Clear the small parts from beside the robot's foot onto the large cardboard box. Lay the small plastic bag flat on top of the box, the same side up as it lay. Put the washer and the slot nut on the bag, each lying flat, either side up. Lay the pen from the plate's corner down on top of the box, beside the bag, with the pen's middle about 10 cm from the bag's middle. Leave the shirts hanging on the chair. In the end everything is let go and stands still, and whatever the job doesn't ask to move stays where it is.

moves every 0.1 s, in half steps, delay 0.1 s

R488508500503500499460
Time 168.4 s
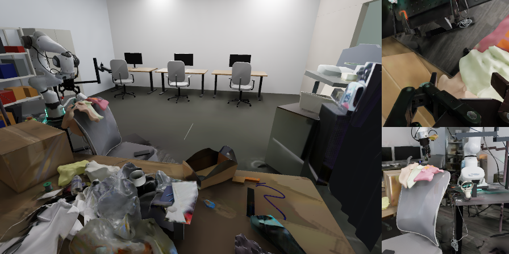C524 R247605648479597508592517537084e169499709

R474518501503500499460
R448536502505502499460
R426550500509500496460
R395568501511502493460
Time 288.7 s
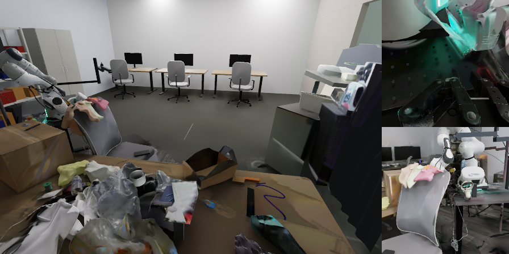C524 R204672696477573564590491542023e147529646

R455496483
R456496488
R458498492501494503500
R457500491501494503500
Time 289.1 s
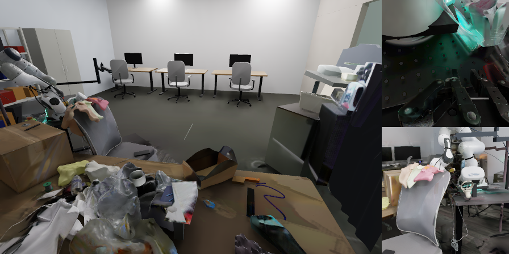C524 R202673693478574564591491541023e144529647

R453502489502494501500
R452504488502494501500
R452504488502494501500
R452500488501494503500
R452496488501494503500
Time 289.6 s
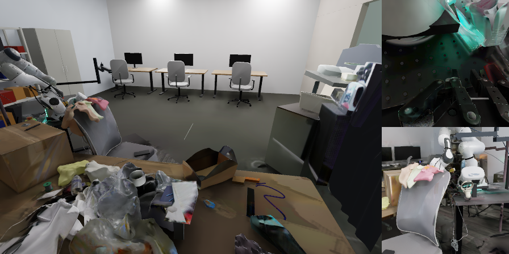C524 R202673693478573564591491541022e143529647

R452492488501494503500e485490514
R500500500500500500500
R500500500
R500498500
R498496499
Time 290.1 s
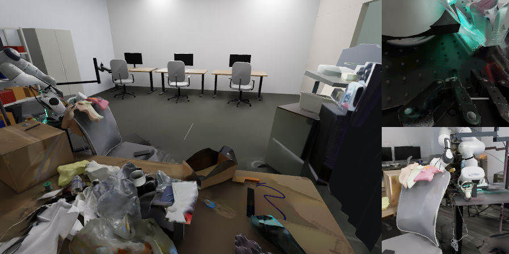C524 R201673693478573564591491541023e143529647

R498496499
R498496499
R498496499
R498496499
R498496499
R498496499
R498496499
R498496499
R498496499
R498496499
R497498498
R497498498
R496498500
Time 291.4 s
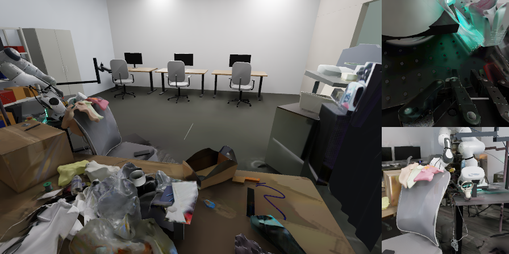C524 R202672693478573564591491541023e143529647

R496498500
R496498502
R496500502
R497500505
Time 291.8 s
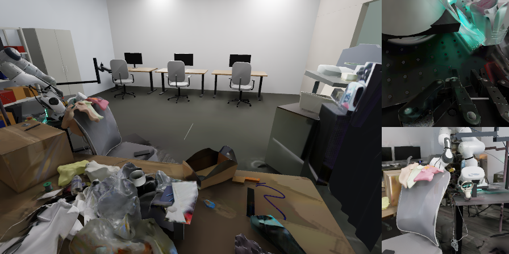C524 R202672692478574564591491541023e143528648

R497500505
R498500503
hold
hold
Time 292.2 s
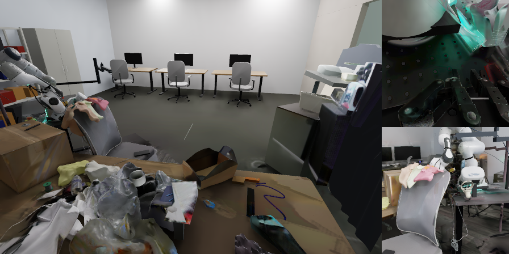C524 R201672693478573564591491541023e143528648

hold
R500494500
R502488501
R505482503
R504478505
R505478507498498503500
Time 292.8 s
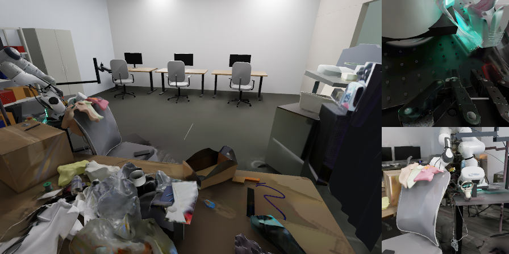C524 R203670693480574564591490540023e143527649

R506478510498496503500
R509480512497494505540e505496503
R514482515498494508540e509500496
R519484518498496508540
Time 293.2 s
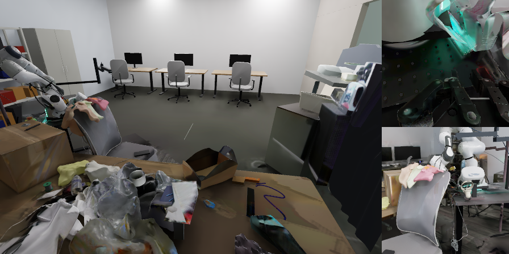C524 R204668695479575563590490542030e143526650

R525488521497496510540
R529490526497496510540
R534492529497496510533
R537496528498496508525
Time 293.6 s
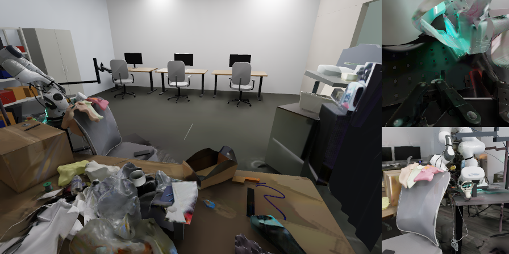C524 R207666697475576561589493545067e146525650

R540498526496496507516
R542504523497498505508
R544508519e536532463
R544514516498500503500e535536460
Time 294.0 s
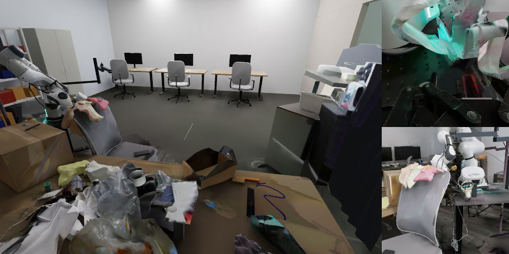C524 R209666701472576558588496548084e151525648

R540520514
R537524512498502503500
R535528511
R531528511498500503500
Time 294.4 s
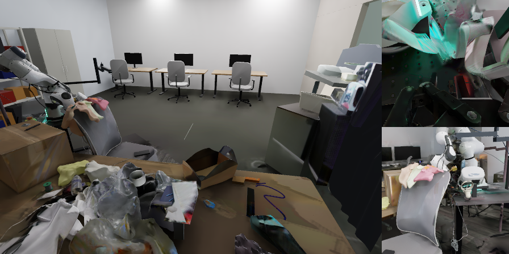C524 R212667703470576558587498548084e155527645

R529528510
R525522508
R521518503
R518514501
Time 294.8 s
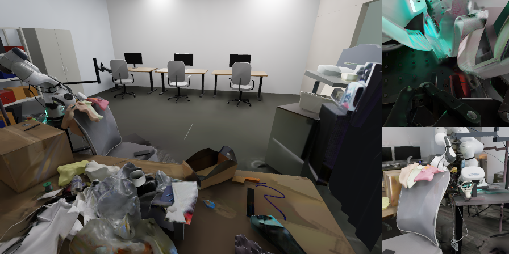C524 R214670704469576557587498549084e159530643

R516514500
R516512500
R515512502
R516510505
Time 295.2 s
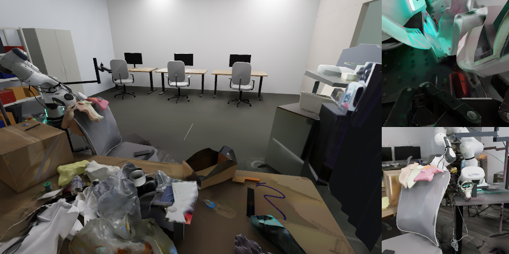C524 R215670703469576557587499549084e160530642

R511508504
R508504502
hold
hold
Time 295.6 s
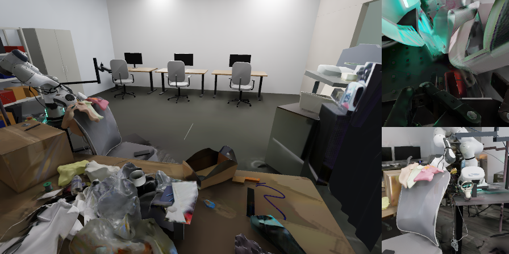C524 R217671704469576557588499548084e161533640

R497498498
R495498497
R495498497
R495498497
R495498497
R495498497
R495498497
R495498497
R497498498
R496498500
R496498500
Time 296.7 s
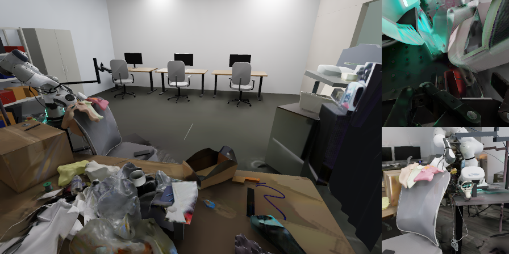C524 R217672704469576557588499548084e161533640

hold
hold
hold
hold
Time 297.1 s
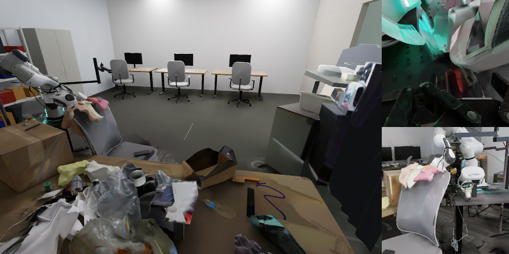C524 R216672704469576557588499548084e161533641

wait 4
R504500505
R507500511
R510504515
R513506517499500497500
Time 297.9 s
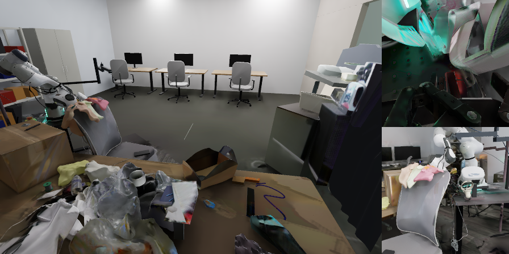C524 R216671704469576557587499549084e161533641

R513510517
R514514515
R512518512
R511520509
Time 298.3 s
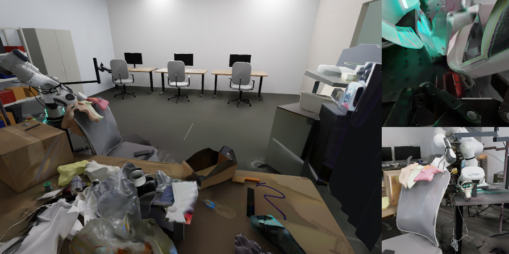C524 R217671705469577556587498550084e161533641

R511520509
R511518509
R514516508e513528482
R514516508e511528481
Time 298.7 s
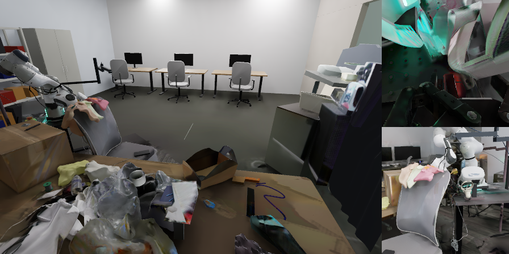C524 R216672705469577556587498550084e162533640

R514514508
R516514509
R516512509
R516512509
